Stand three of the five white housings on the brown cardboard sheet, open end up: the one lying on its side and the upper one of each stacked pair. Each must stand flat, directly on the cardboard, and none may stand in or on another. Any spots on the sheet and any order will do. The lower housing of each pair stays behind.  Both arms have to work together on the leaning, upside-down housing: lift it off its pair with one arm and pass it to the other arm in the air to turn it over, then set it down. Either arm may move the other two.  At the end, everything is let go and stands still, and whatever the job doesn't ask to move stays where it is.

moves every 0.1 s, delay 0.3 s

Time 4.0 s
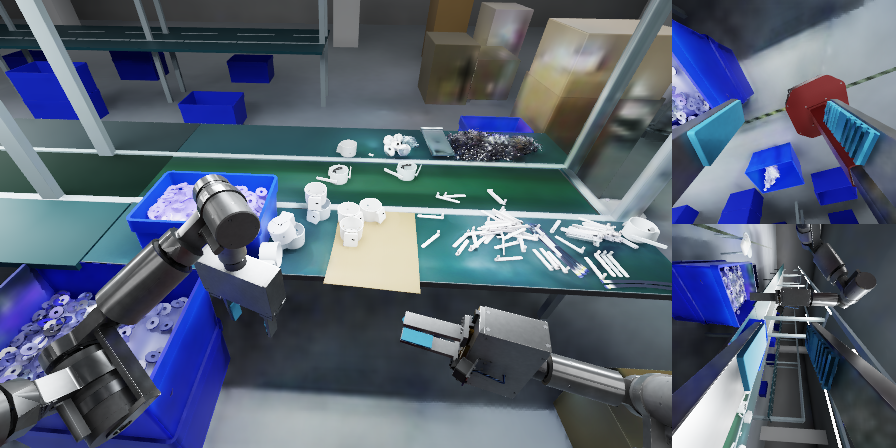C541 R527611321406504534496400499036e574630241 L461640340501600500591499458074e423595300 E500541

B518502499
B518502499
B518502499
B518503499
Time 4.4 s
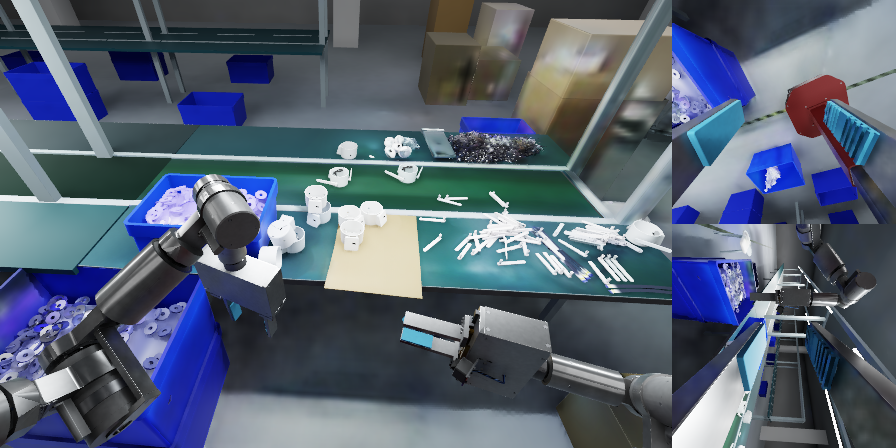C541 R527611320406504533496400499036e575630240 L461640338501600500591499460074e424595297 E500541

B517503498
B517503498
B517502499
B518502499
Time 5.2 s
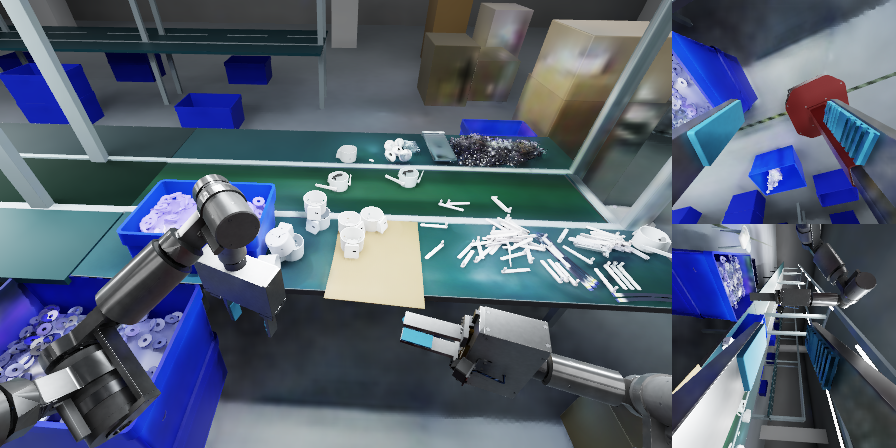C541 R529613320406504534496400499036e577632239 L463641338501600500591499459074e426597298 E500541

B518503499
B518502499
B518502499
B518502498
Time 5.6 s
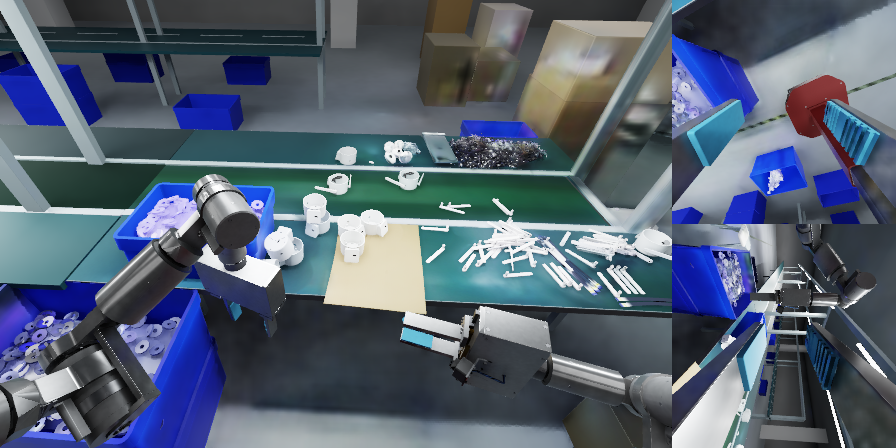C541 R531608315406504534496400499036e578627235 L465637334501600500591499459074e427592294 E500541

B518502498
B518503499
B518503499
B517503499
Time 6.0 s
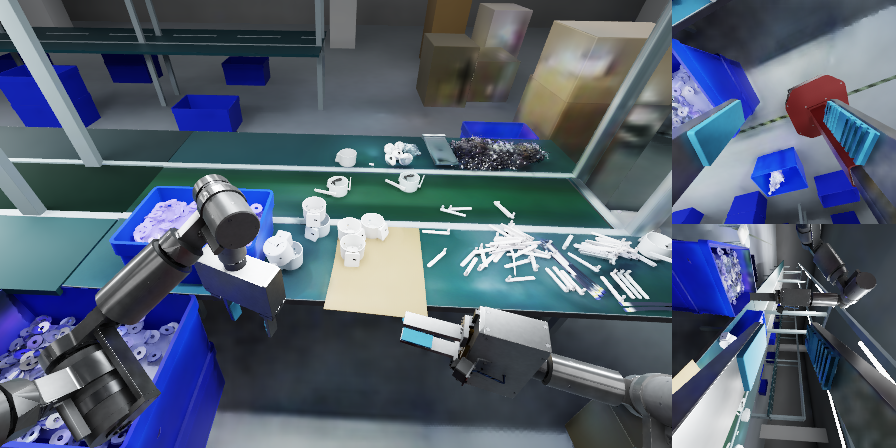C542 R527613316406504534496400499036e574632236 L461641334501600500591499459074e423596294 E500541

B517502499
B517502498
B518502498
B518502499
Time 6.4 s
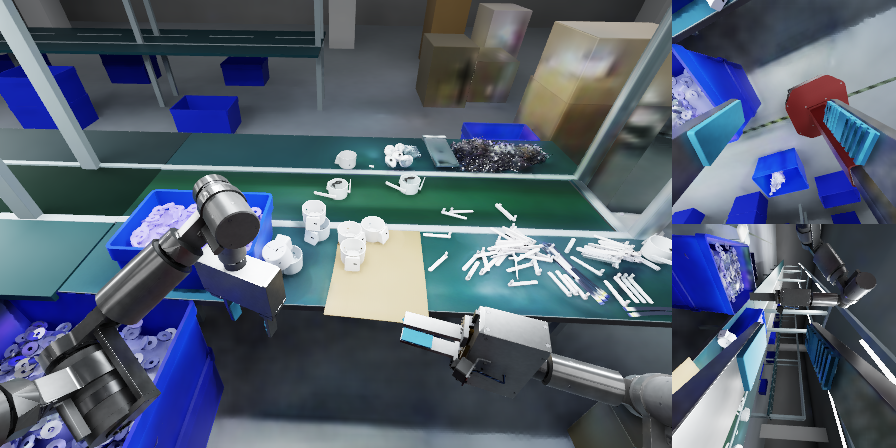C541 R522610317406504534496400499036e569630237 L456639336501600500591499459074e418594295 E500541

B518503499
B518503499
B518503499
B518502499
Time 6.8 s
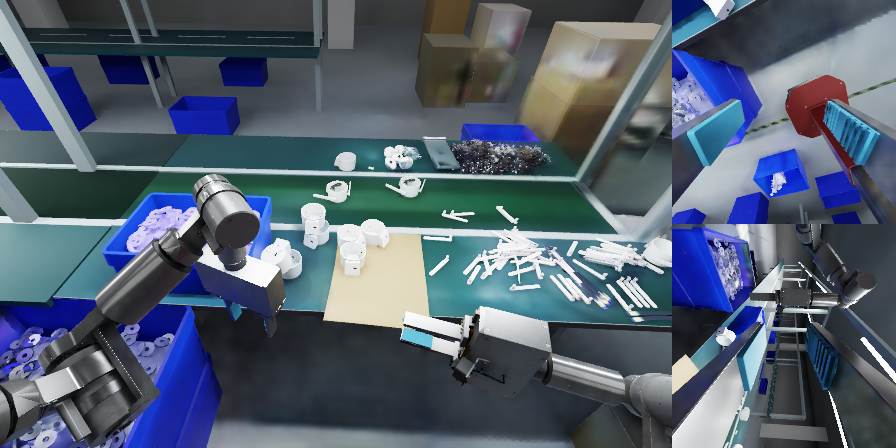C541 R527613318406504533496400499036e575632238 L461642336501600500591499459074e424597296 E500541

B518502499
B518502498
B518502498
B518503499
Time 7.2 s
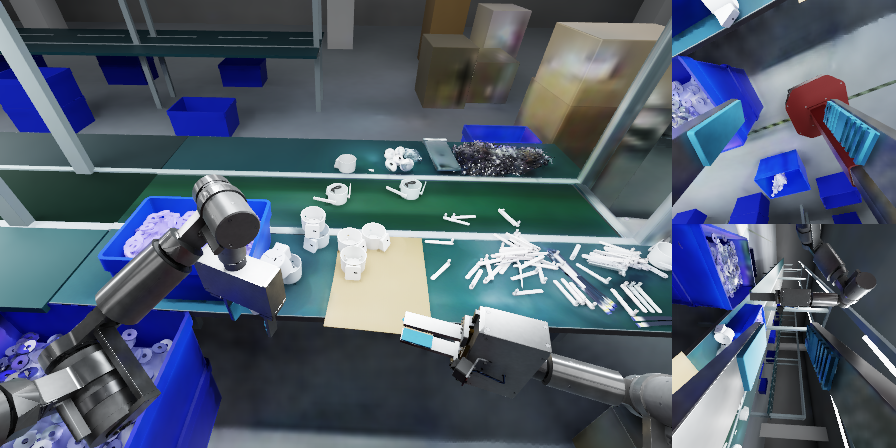C542 R527611317406504533496400499036e575631237 L461640335501600500591499459074e424595295 E500541

B518503499
B517503499
B517502499
B517502499
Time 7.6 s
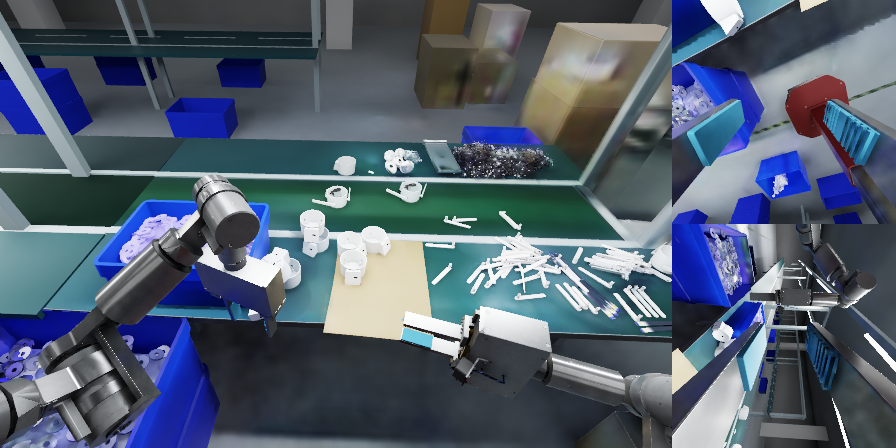C541 R526609318406504535496400499036e573628237 L460638337501600500591499458074e422593297 E500541

B518502498
B518502498
B518503499
B518503499
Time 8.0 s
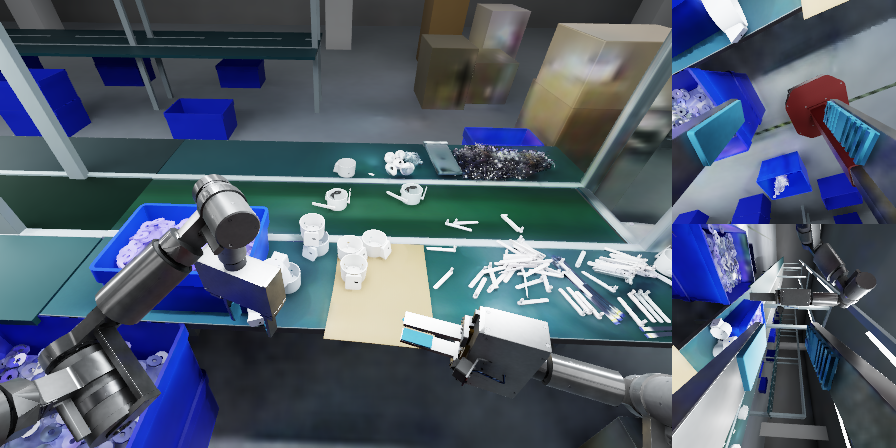C540 R523607320406504534496400499036e571626239 L457636338501600500591499459074e420591298 E500541

B518503499
B518502499
B518502499
B518502499
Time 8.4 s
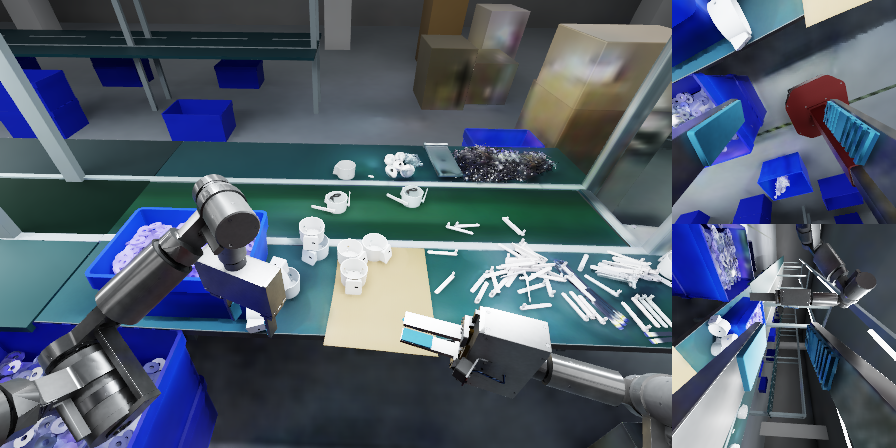C541 R529611321406504534496400499036e577630241 L463640340501600500591499459074e426595300 E500541

B518502498
B518503498
B518503499
B517503499
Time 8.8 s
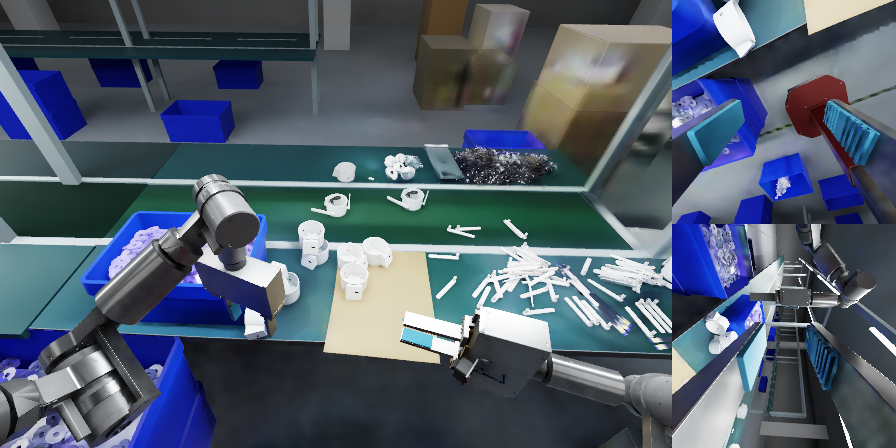C541 R525609321406504533496400499036e573628241 L459637339501600500591499460074e421592298 E500541

B517502499
B517502499
B518502499
B518502499
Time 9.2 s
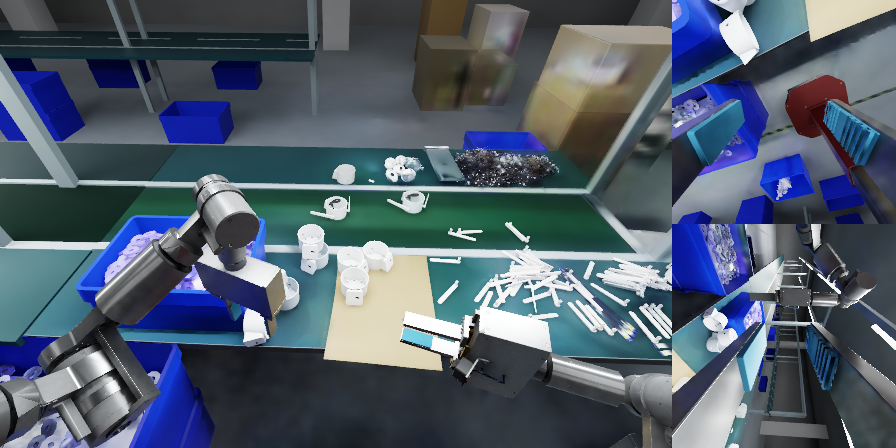C541 R527609319406504534496400499036e574628239 L461638338501600500591499459074e423593298 E500541

B518503499
B518503498
B518503498
B518502499
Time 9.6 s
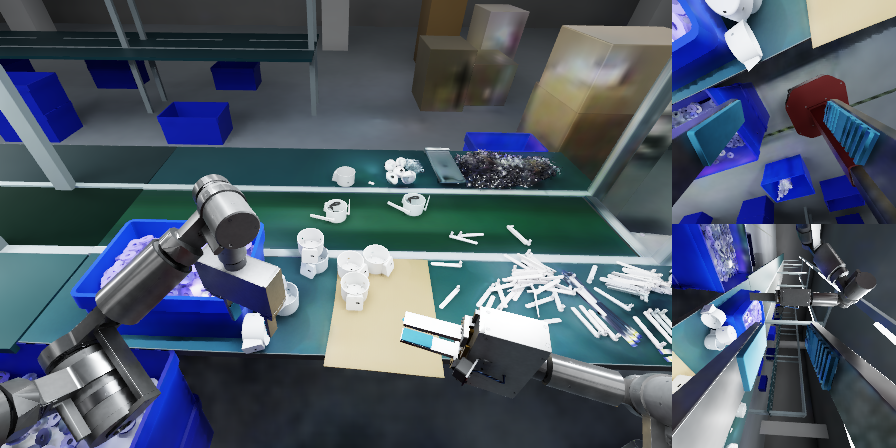C541 R527613317406504534496400499036e575632237 L461641335501600500591499459074e424596295 E500541

B518502499
B518502499
B518502499
B518503498
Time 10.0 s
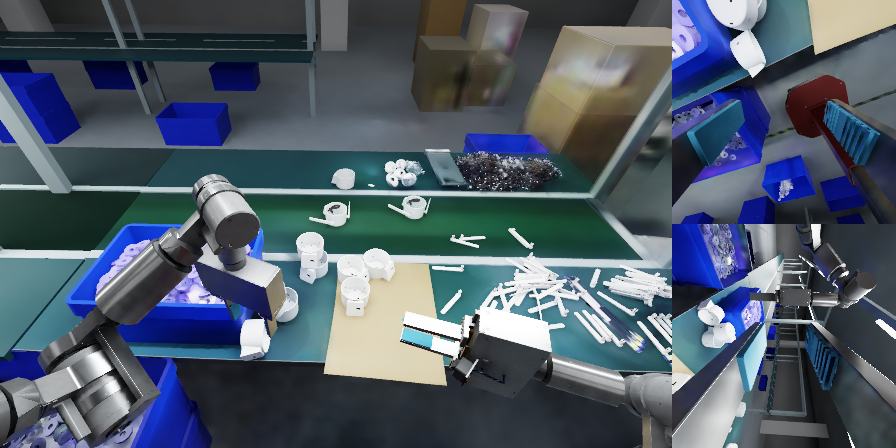C541 R529613316406504534496400499036e576633236 L463642334501600500591499459074e425597294 E500541

B517503498
B517503499
B517502499
B518502499
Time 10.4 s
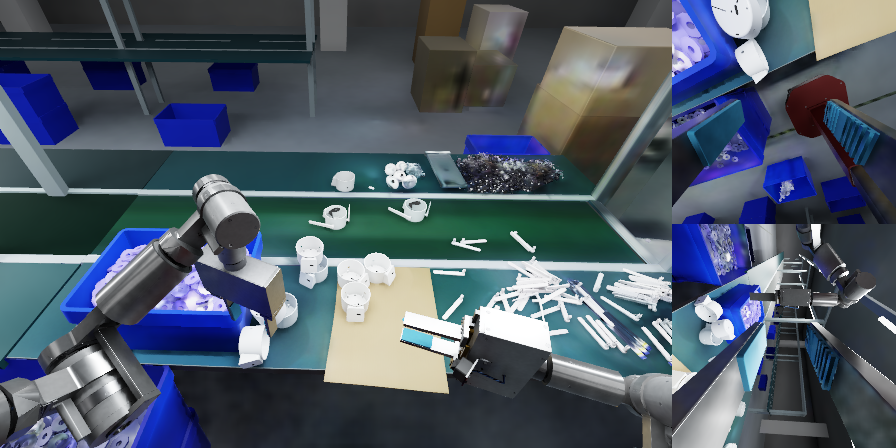C541 R523609322405504532496400499036e572628243 L456638340501600500592499460074e419593299 E500541

B518502499
B518502499
B518503499
B518503499
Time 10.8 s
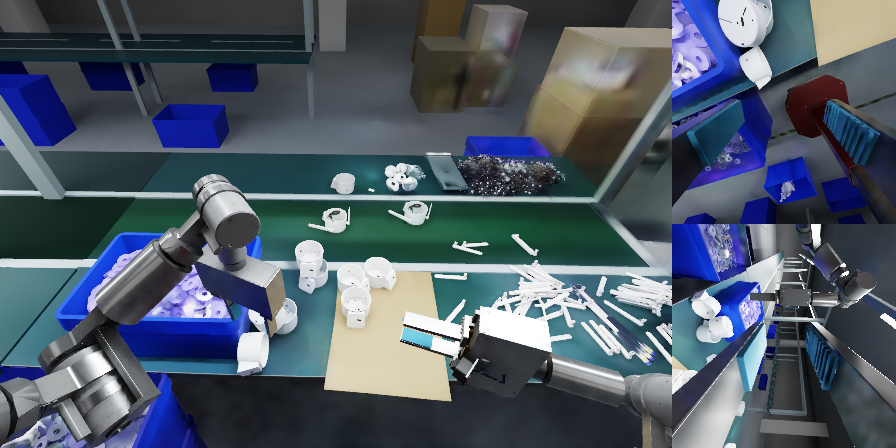C541 R532607319406504534496400499036e579626239 L466636338501600500591499458074e428591298 E500541

B518503498
B518502498
B518502499
B518502499
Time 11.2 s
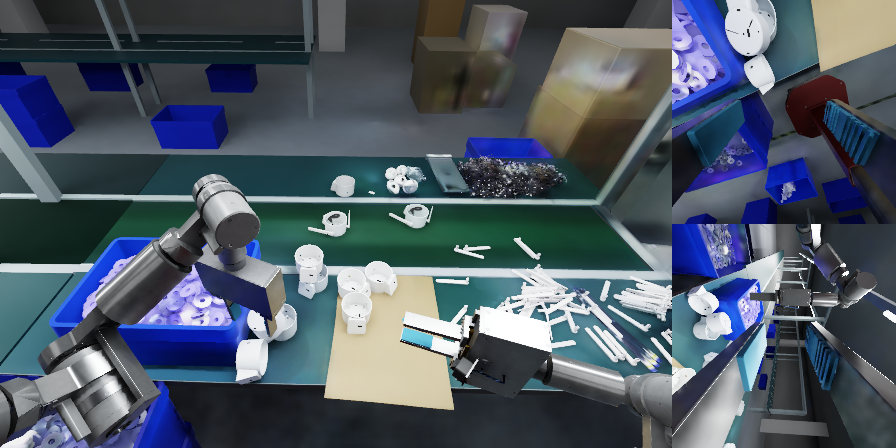C541 R526608314406504534496400499036e573627233 L460637332501600500591499458074e423592292 E500541

B518502499
B517503499
B517503499
B517503499
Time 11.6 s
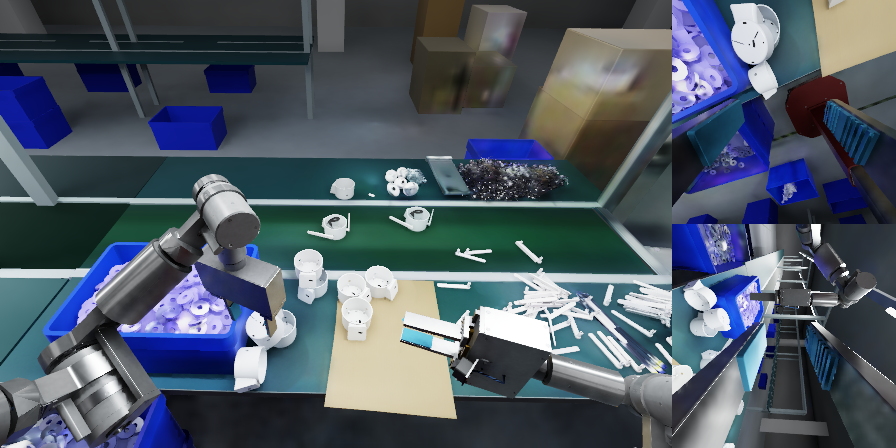C541 R527611318406504533496400499036e575630238 L461640337501600500591499459074e423595296 E500541

B518502499
B518502499
B518502498
B518502498
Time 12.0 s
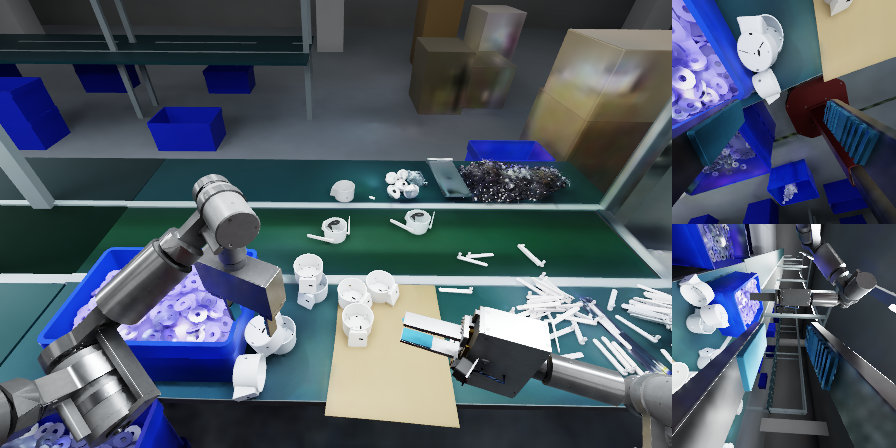C541 R526610318406504534496400499036e573629237 L460639337501600500591499458074e422594297 E500541

B518503499
B518503499
B518503499
B518502499
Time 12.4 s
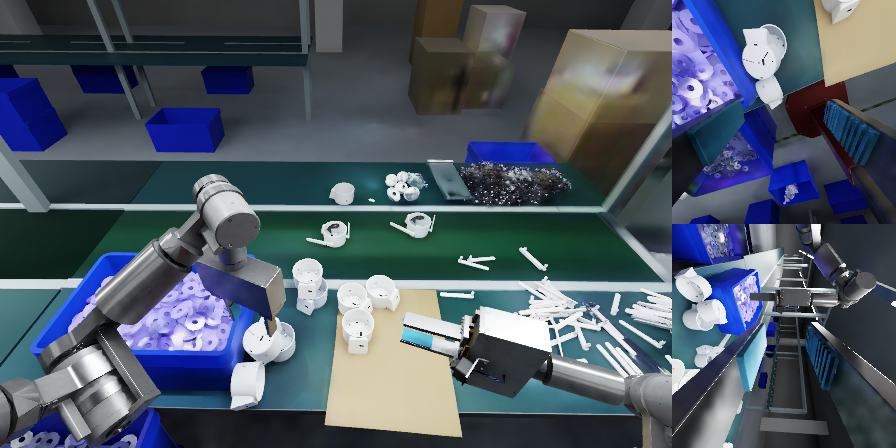C541 R527609318406504533496400499036e575628238 L461638337501600500591499459074e424593296 E500541

B518502498
B518502498
B517502499
B517503499
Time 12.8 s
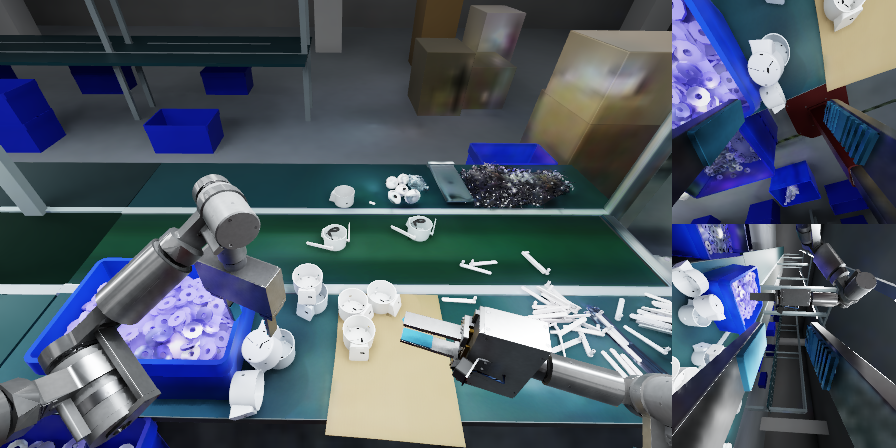C541 R529611319406504533496400499036e577630239 L462640337501600500591499460074e425595297 E500541

B517503499
B518503499
B518502498
B518502498
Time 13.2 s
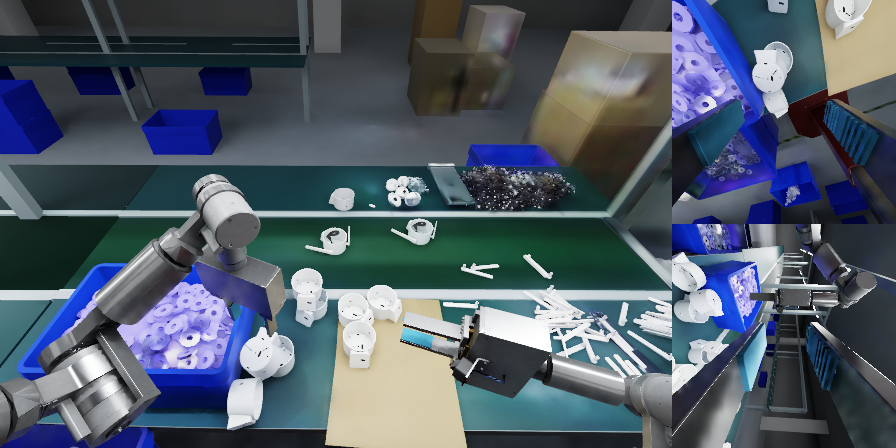C541 R526609319406504534496400499036e573628239 L460638338501600500591499458074e422593298 E500541

B518502499
B518502499
B518503499
B518503499
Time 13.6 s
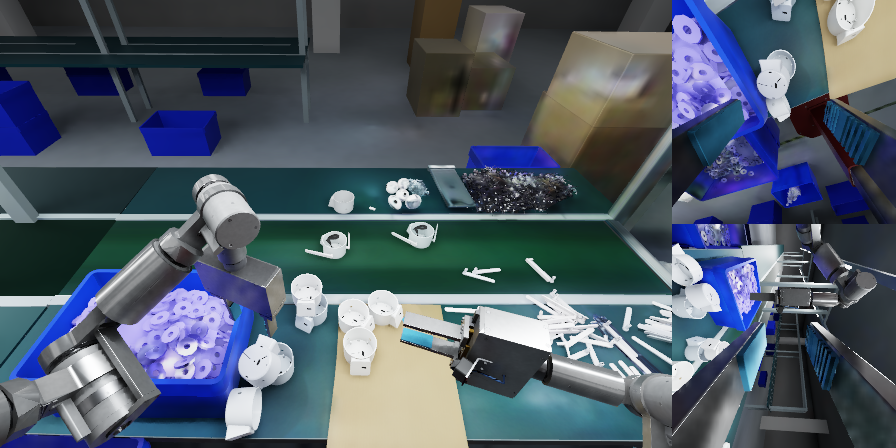C541 R528611321406504534496400499036e576630241 L462640339501600500591499459074e425595299 E500541

B518503499
B518502499
B517502498
B517502498
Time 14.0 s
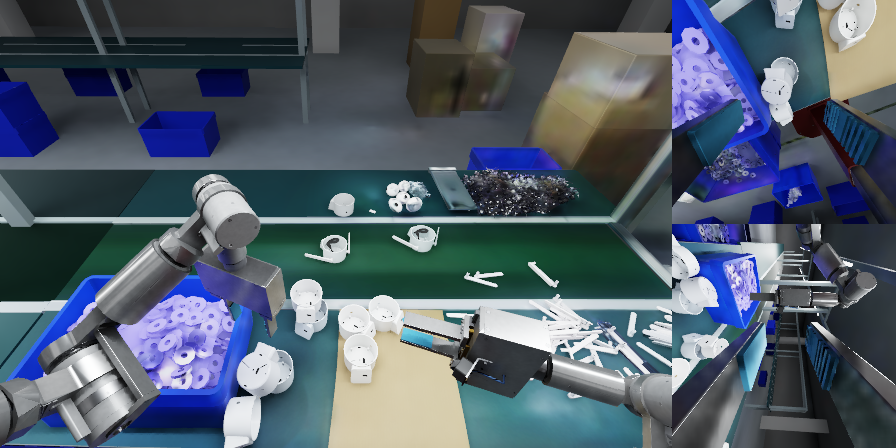C541 R526612318406504533496400499036e575631239 L460641336501600500592499460074e423596296 E500541

B517502499
B513502499
B508502499
hold
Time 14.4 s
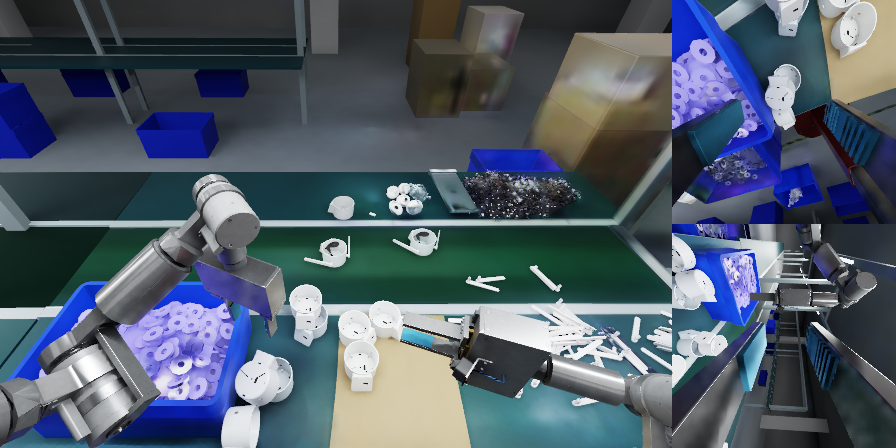C541 R528612315406504534496400499036e575631234 L462641334501600500591499458074e424596294 E500541

hold
hold
hold
E500585
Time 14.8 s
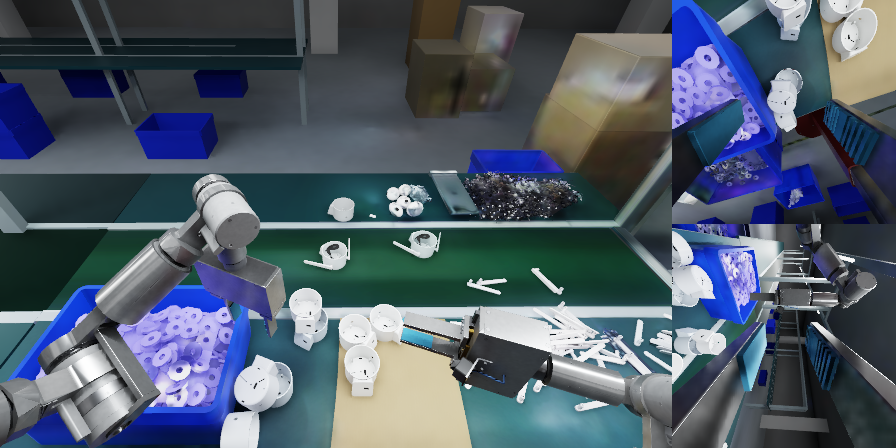C541 R528610319406504534496400499036e575629239 L462639338501600500591499458074e424594298 E500545

E500585
E500538
E500506
hold
hold
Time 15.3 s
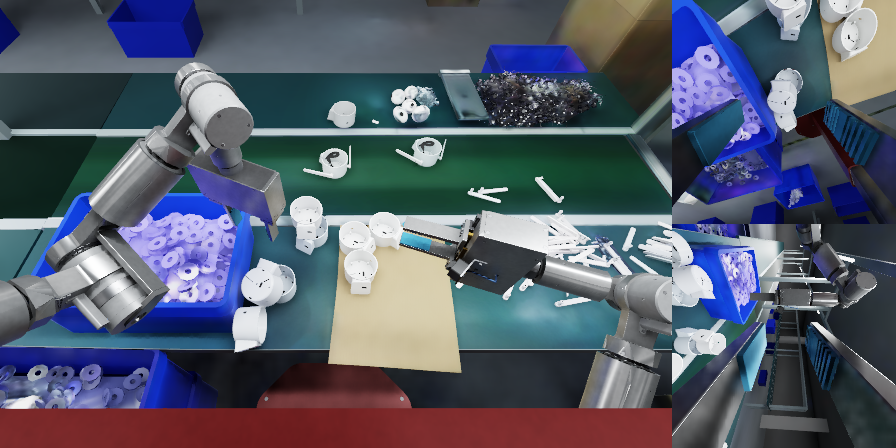C557 R526607316406504534496400499036e574626236 L460635335501600500591499459074e423591295 E500557

R500507500e500507501 L500507500e500507500
R500514500e500514501 L500514500e500514500
R500518500e500518500 L500518500e500518500
R500518500e500517500 L500518499e500518500
R500518500e500517500 L500518500e500518500
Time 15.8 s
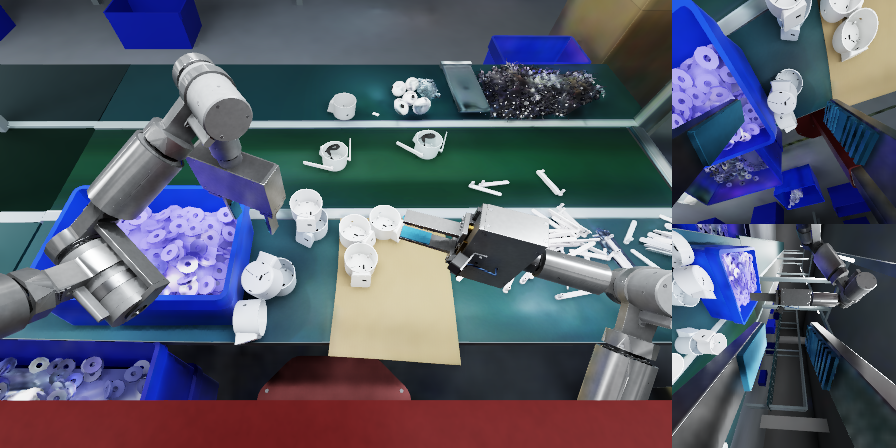C558 R524611315406504534496400499036e571631235 L458640334501600500591499459074e420595294 E500558

R500517501e501518500 L500518500e500517500
R500517500e501518501 L500517500e500518500
R500518500e500518500 L500517500e500518500
R500518500e500517500 L500518500e500518500
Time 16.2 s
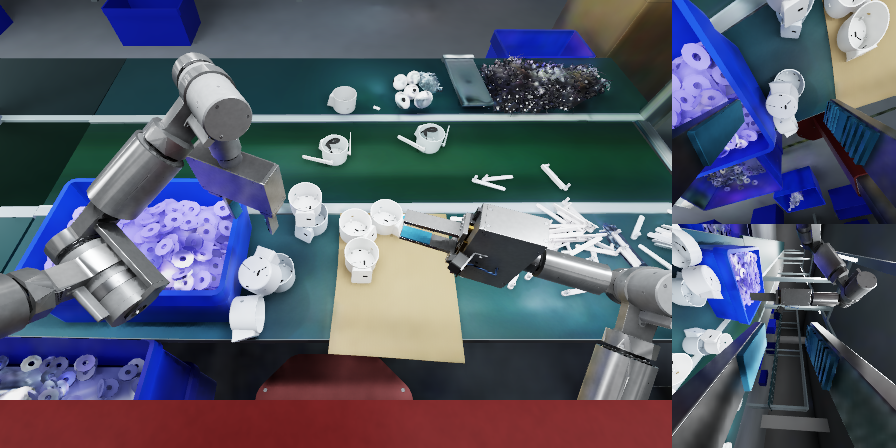C558 R526607316406504534496400499035e573626236 L460635335501600500591499459074e422590294 E500558

R500518500e500517500 L500518500e500518500
R500518500e500518500 L500518500e500518500
R500511500e500512501 L500512500e500512500
R500505500e500505501 L500506500e500505500
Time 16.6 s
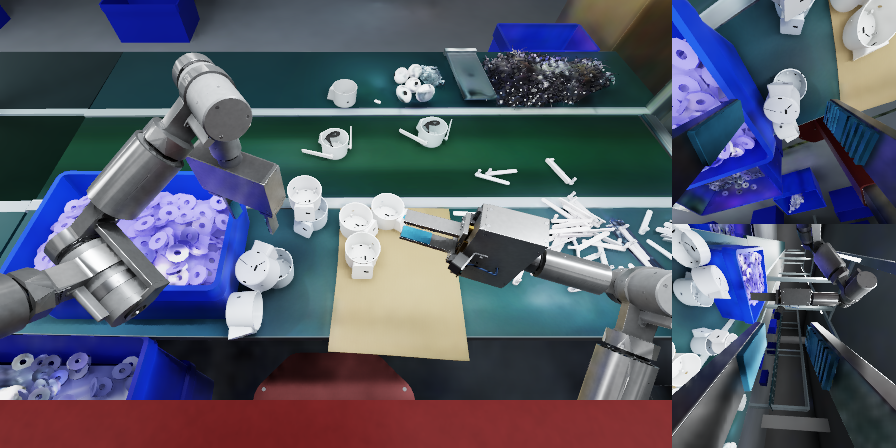C558 R528607317406504533496400499035e576626237 L462636336501600500591499459074e424590295 E500558

R500503500e500503501 L500503500e500503500
R500503500e500504501 L500502500e500503501
R500503500e500505501 L500502500e500504501
R500503500e500506502 L500503500e500504501
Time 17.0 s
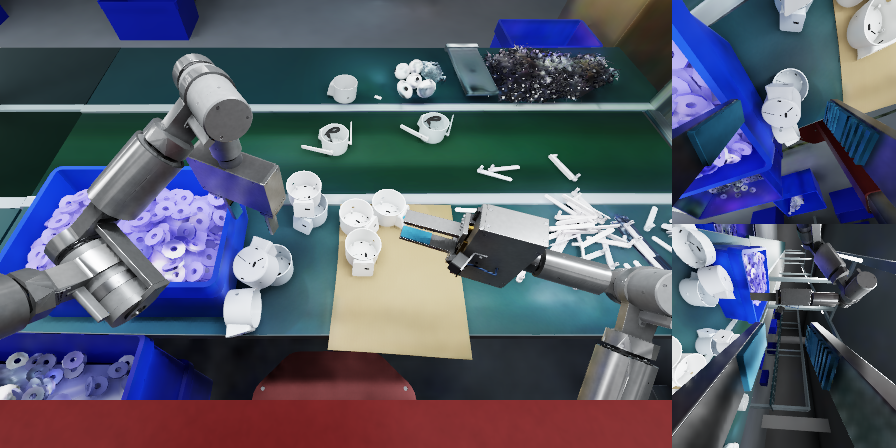C558 R528606317406504534495400499035e576625236 L463635336501600500591499459074e424590296 E500558

R500504500e500505501 L500504500e500504500
R500503500e500503501 L500503500e500503500
R500503500e500504501 L500503500e500503501
R500502500e500505501 L500503500e500504501
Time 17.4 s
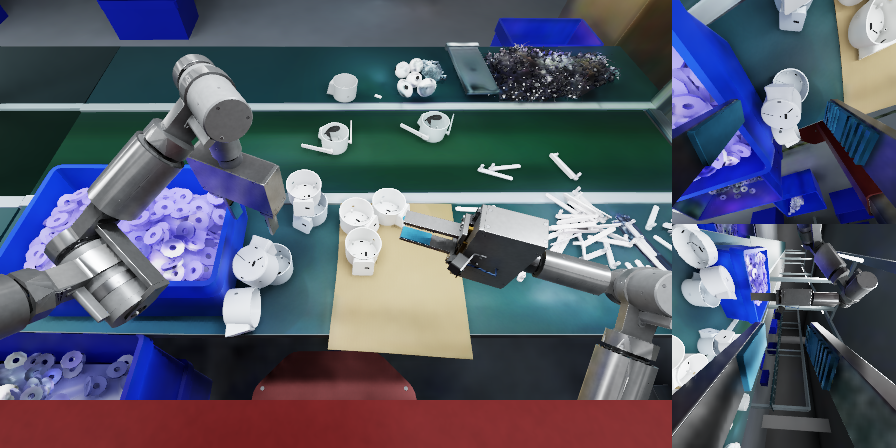C558 R526608315406504534495400499035e574627234 L461636334501600500591499459074e422592294 E500558

R500502500e500506502 L500503500e500504501
R500504500e500505501 L500504500e500504500
R500503500e501504501 L500503500e500503500
R500503500e501505501 L500503500e500503501
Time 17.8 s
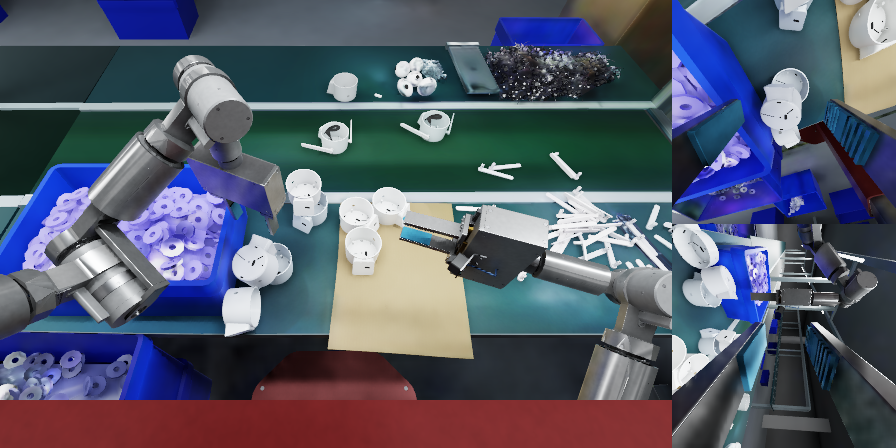C558 R527608315406504534496400499035e574627234 L461637334501600500591499459074e422592293 E500558

R500503500e500506502 L500503500e500504501
R500503500e500504501 L500503500e501504500
R500503500e500503501 L500502500e501503500
R500503500e500504501 L500503500e500503501
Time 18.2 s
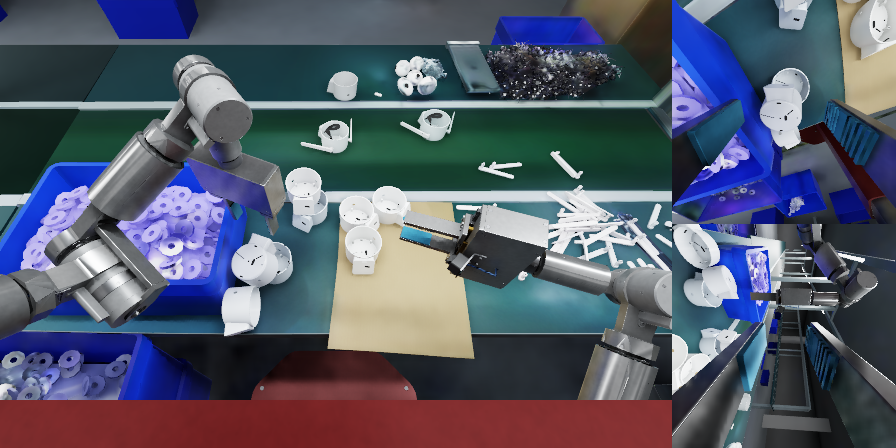C558 R527608315406504534496400499035e574627234 L461637334501600500591499459074e422592293 E500558

Re500504502 L500502500e500503501
Re500504502 Le500502501
Re500504502 Le500502502
Re500504502 Le500502502
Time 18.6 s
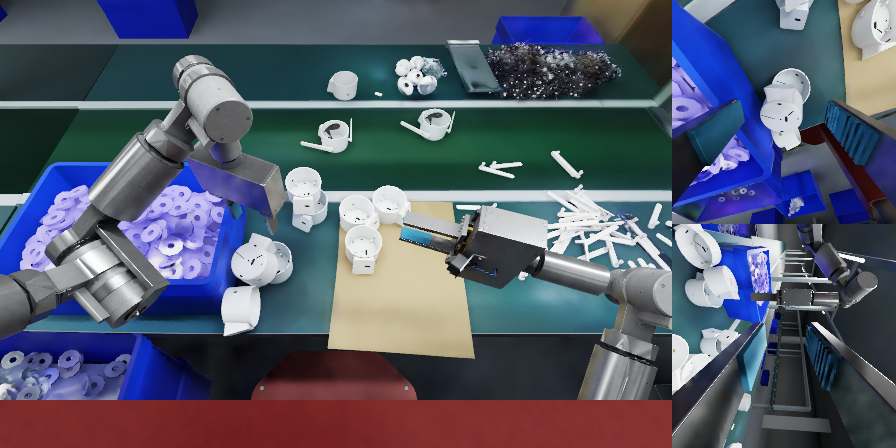C558 R523608315406504533495400499035e571626235 L456636333501600500592499460074e419591292 E500558

Re500504502 Le500502501
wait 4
L500505500
L500509500499499499500
L500516501
L499523501e488505499
L498527500499500499500e486506499
L498528500
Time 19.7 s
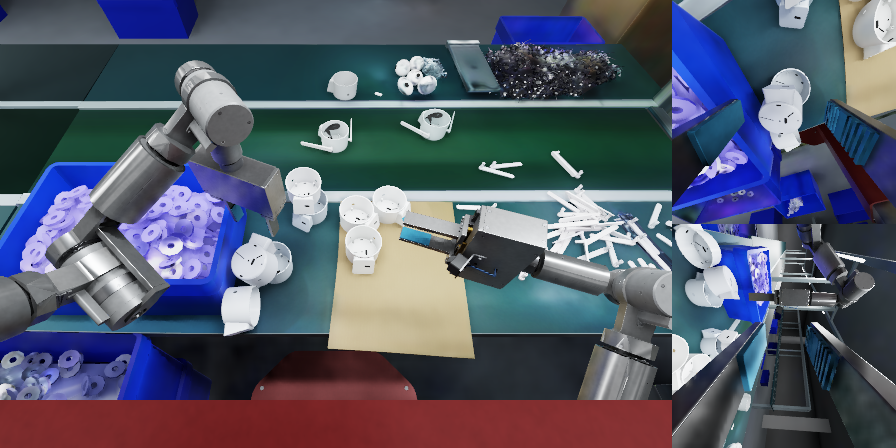C558 R523608315406504533495400499035e571626235 L457640334502600499592498460074e418592292 E500558

L500525500
L500521500
L500518499
L501517499e494502500
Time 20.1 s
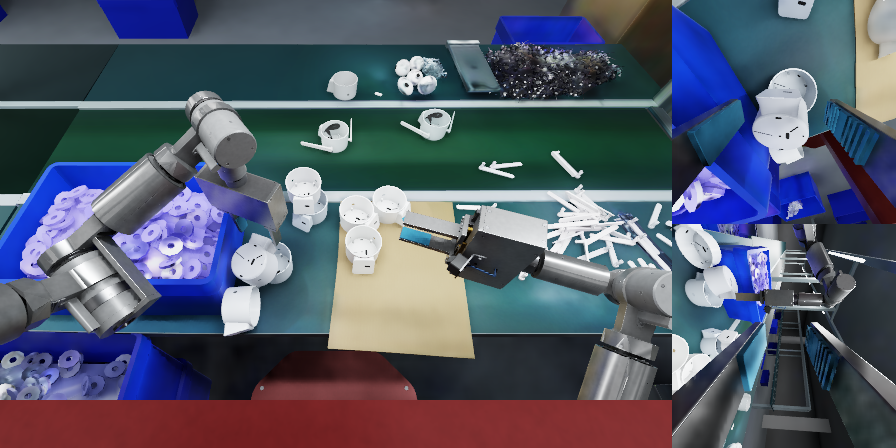C558 R523608315406504533495400499035e571626235 L456651334503600499592497460074e414595290 E500558

L500513500e493499502
L499508500
L500504500500500500468
L500502500499500500468
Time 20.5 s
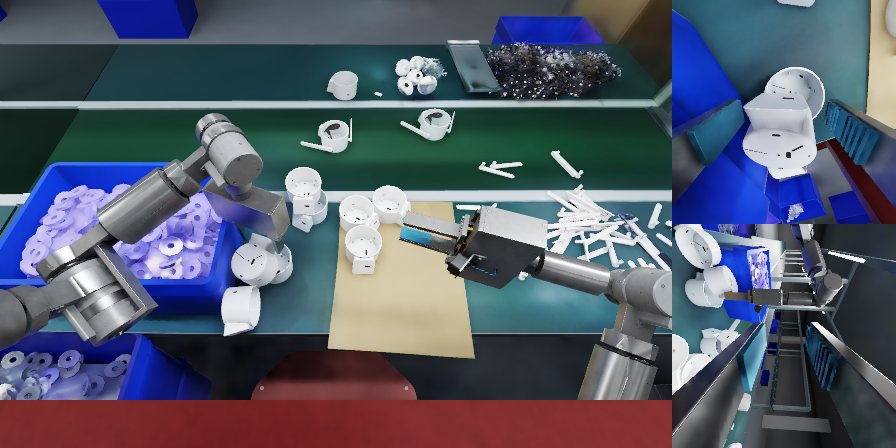C558 R523608315406504533495400499035e571626235 L456658333503600498592497460074e413597289 E500558

L499501500500500500489
L499501501500500500491
L499501500500500500491
L500501500500500500491e495497503
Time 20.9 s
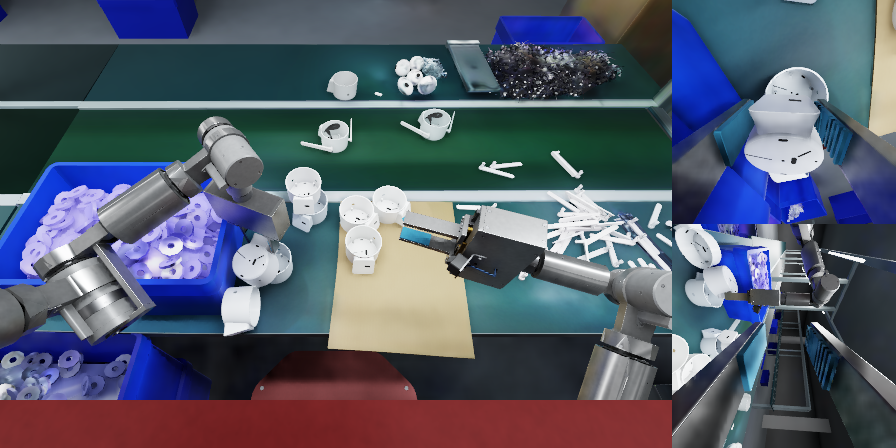C558 R523608315406504533495400499035e571626235 L456658334503600498592497460052e412597290 E500558

Le496497503
hold
hold
hold
